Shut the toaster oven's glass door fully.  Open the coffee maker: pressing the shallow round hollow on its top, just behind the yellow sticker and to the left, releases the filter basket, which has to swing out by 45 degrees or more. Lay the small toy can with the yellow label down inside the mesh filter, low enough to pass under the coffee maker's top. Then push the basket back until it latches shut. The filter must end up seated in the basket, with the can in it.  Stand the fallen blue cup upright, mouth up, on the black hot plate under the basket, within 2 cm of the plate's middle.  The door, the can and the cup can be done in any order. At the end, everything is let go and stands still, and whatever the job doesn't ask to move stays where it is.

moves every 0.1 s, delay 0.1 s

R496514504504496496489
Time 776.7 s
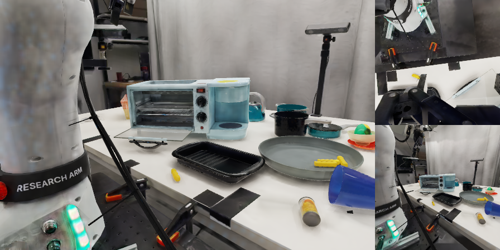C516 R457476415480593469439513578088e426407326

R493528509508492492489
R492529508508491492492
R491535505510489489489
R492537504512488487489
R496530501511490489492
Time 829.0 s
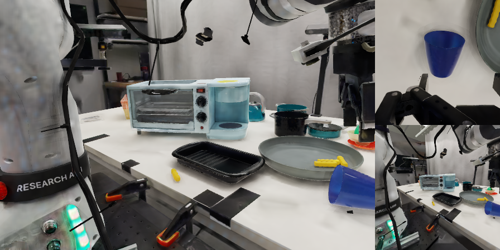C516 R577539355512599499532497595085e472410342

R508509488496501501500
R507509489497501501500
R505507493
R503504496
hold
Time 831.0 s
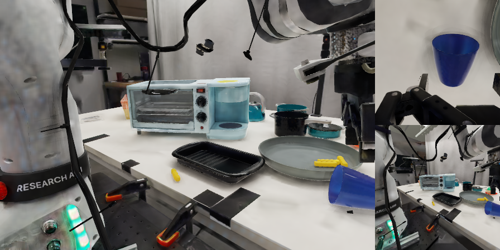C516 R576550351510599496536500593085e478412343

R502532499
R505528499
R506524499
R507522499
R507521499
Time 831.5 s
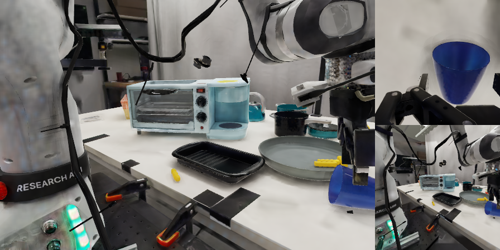C516 R575559351509599496537501593085e483416344

R508520499
R508518499
R509518499
R509517499
R509516499
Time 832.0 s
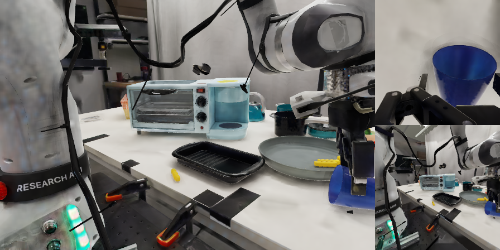C516 R575563351509599495537501593085e486417345

R509513499
R509511500
R509509500
R509508500
R508507500500501498460
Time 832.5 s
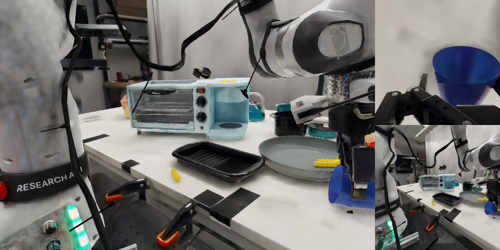C516 R575565350509599495537501593085e488418345

R508507500500501498460
R506507500500501499460
R505505499500500499460
R503506499500500500460
R501505499500500500460
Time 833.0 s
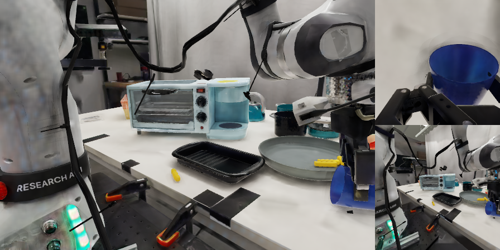C516 R577565351511599496538500593072e488419345

R500505499
R500505499
R499505499
R499505499
R499505499
R499505499
R499505499
R499505499
R499505499
R499505499
R499505499
R499505499
R499505499
R499505499
R499505499
R499505499
R499505499
R496483507502501503490
R493460516504502506490
R489446528507504511490
R485434537510504513490
R482442543512504515490
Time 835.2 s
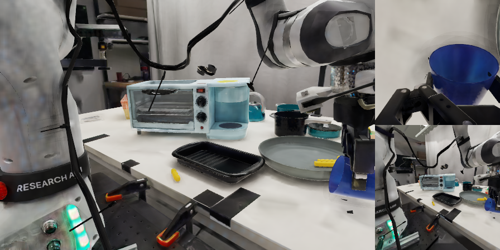C516 R577557357504600500543499590072e486417345

R480455546513503516490
R481471538511502514490
R482482539511502515490
R483487542512502516490
R486489540512502515490
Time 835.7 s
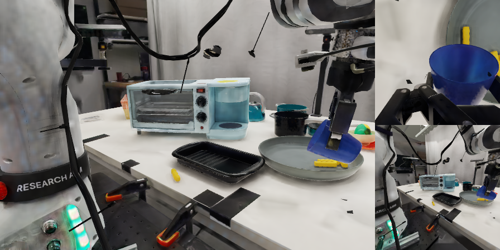C516 R572547372487598513550495586072e483416345

R488490543513502516490
R488491546514503517490
R489491542513503516490
R489491544513503516490
R489490547513503517490
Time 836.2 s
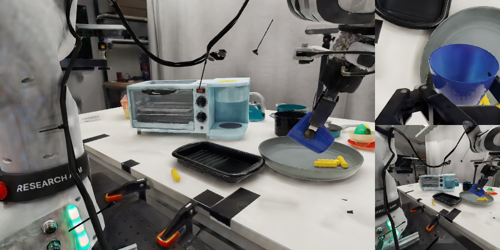C516 R569546387471591528556492582072e489420347

R489490544512503515490
R490490546513504516490
R489489548513505517490
R490489544512505516490
R490489545513505517490
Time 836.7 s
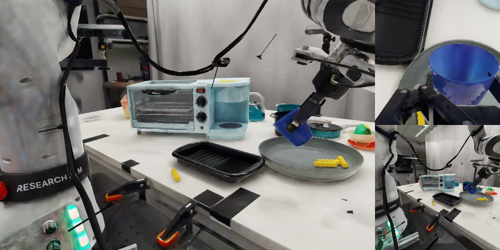C516 R565546403458580543563491578072e497426348

R489489548513505518490
R490489544512505516490
R490490545512505516490
R490489547513505517490
R490488543512505516490
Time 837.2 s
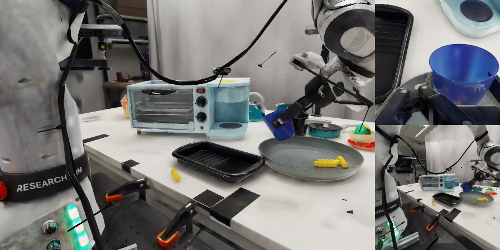C516 R562547419448564556569493572072e504434350

R490489545513505517490
R490489545513505517490
R490489543513504516490
R490491536511503515490
R490493529510503512490
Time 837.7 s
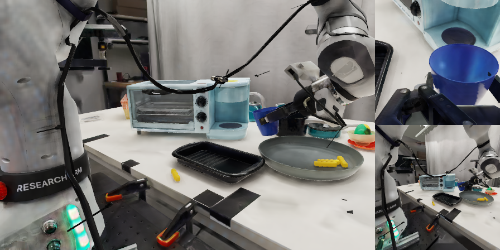C516 R558549434443546568575497566072e510442351

R490493522508502510490
R491491518507502509490
R492489515507501508490
R493487513506501507490
R494487512506501506490
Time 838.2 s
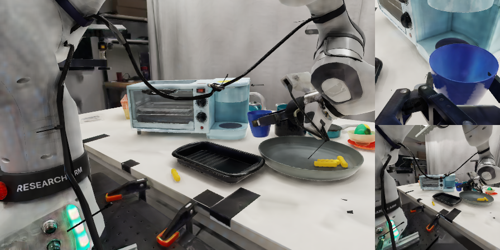C516 R555552440441537572577499563072e513448351

R494487511505501505490
R493487511505500505490
R494487510505500505490
R495486508505500504490
R497485506504500503490
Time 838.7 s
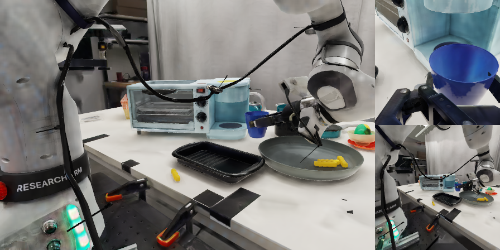C516 R554553442441533574579501562072e514450352

R497484504504499502490
R498483504503499502490
R498483504503499502490
R498486503
R498491501
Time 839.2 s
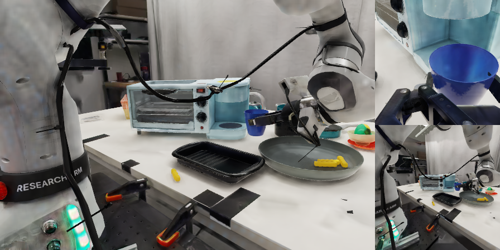C516 R554550444440530575578500562072e515450351

R498495500
R498497499
R499498499
R499498499
R499498499
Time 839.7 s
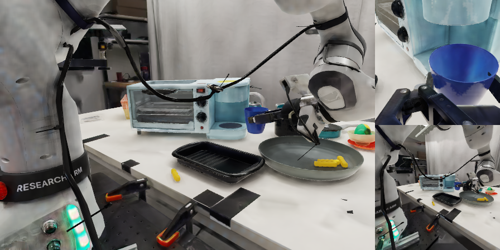C516 R554549444440529575578500562072e515450351

R498499499
R498500499
R498501499
R497501499
R497501499
R498501499
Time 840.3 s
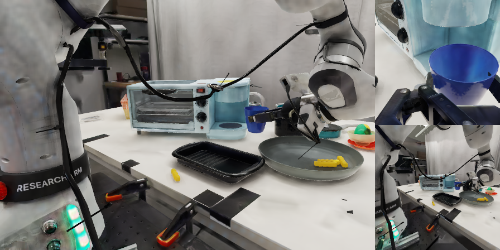C516 R554549444440529575578501562072e514450351

hold
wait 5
R492499511
R482497523
R478496528
R473498535499500498490
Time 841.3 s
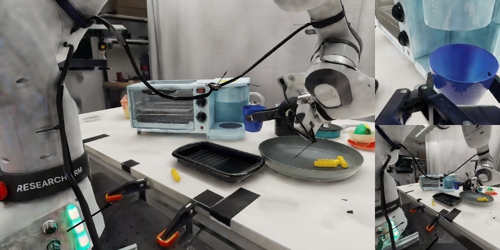C516 R550548447440528575578501562072e513448353

R473499535
R475500532
R482501522
R486503517
R490503514
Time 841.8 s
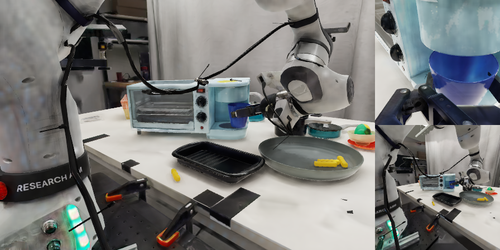C516 R541548458439530574578501563072e511446357

R491504514
R492504514
R492503514
R493503513
R494503512
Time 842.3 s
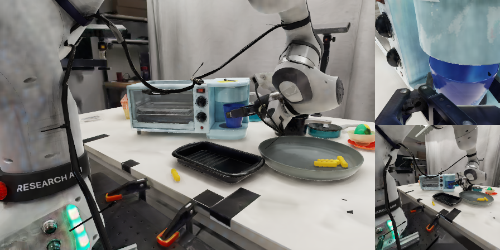C516 R538549462440530574578502563072e510445359

R494503512
R495503512
R496503510
R497503508
R499503506
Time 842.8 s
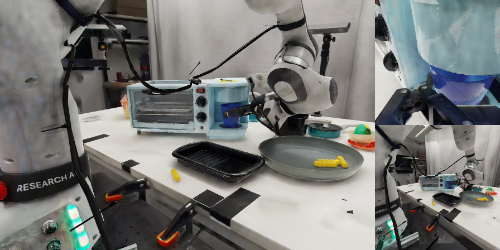C516 R536549464440530574578502562072e510445360

R499503505
R499503505
R499503505
R499503505
R500503504
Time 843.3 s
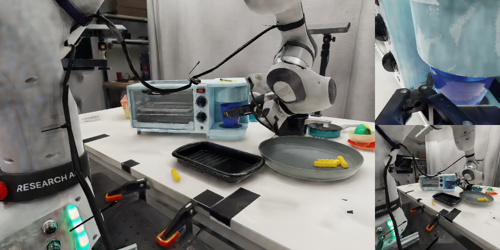C516 R536549464440530574578501562072e509445360

R500503503
R500503501
R500503501
R500503501
R500503501
R500503501
R500503501
R500503501
R500503501
R500503501
R500503501500500500514
R500503500500500500514
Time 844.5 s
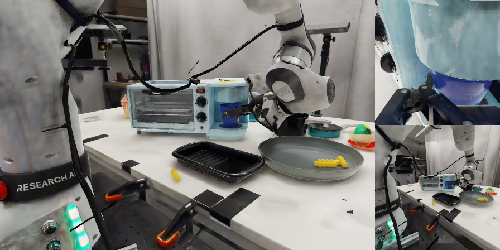C516 R536549465440530575578500562072e509445360

R501503500500500500514
R500500500500500500507
R502496499
R503494498
R503494498
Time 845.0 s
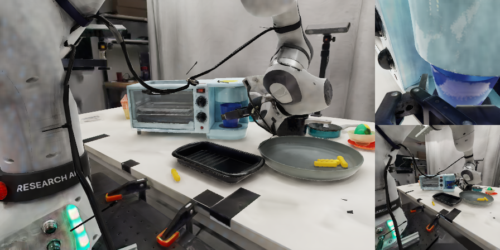C516 R535551466441531574578500562085e509446361

R503494498
R503494498
R502494498
R500495499
R508494488
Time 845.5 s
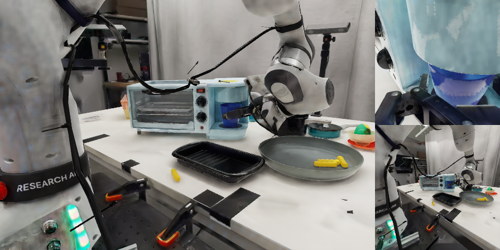C516 R537551465441531575579500562085e510446360

R517493476
R522494471
R525491465
R523489466
R519488470
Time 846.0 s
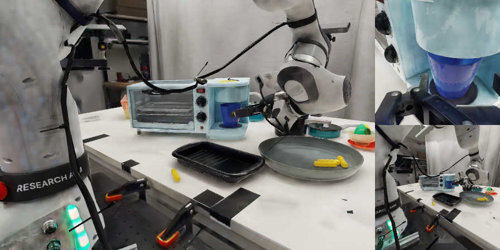C516 R545547456442529576580499560085e510445356

R518477472498497500500
R518467472498497500500
R512474479497497500500
R506484486496498500500
R499496493496498501500
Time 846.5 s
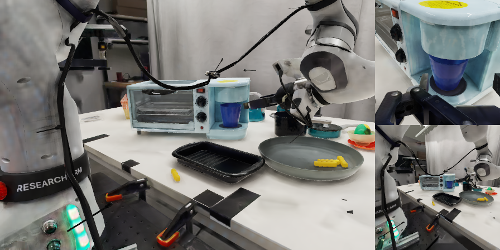C516 R552536447442528577579497561085e510442352

R495504498496498501500
R494507498496498502500
R494507498496498502500
R495506499497499501500
R497505500
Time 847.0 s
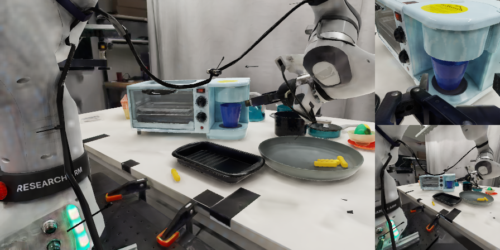C516 R551536446441529575578499562085e509441352

R499503500
R500503500
R501502500
R502502501
R502502501
R502502501
R502501501
R502501501
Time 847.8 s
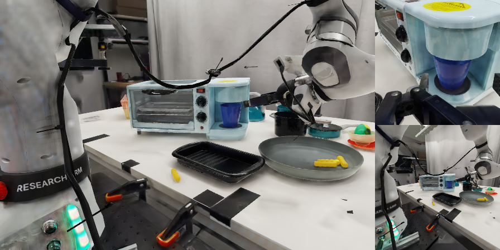C516 R551537446440530575578500562085e509441352

hold
hold
hold
hold
hold
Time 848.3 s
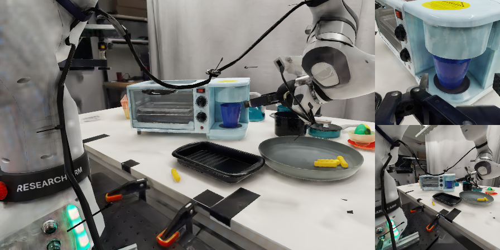C516 R551537446441530575578500562085e509441352

hold
hold
hold
hold
hold
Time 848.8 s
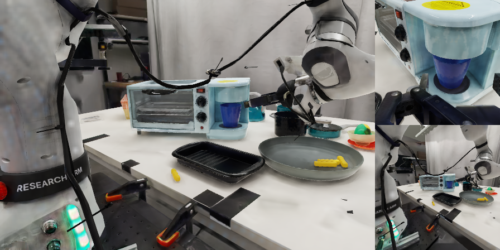C516 R551537446441530575578500562085e509441352

hold
hold
hold
hold
hold
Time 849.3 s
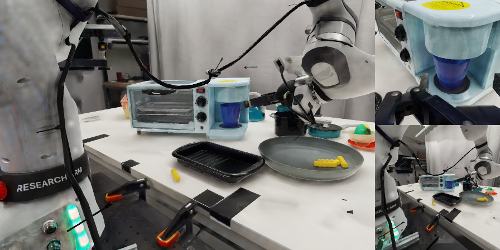C516 R551537446441530575578500562085e509441352

done
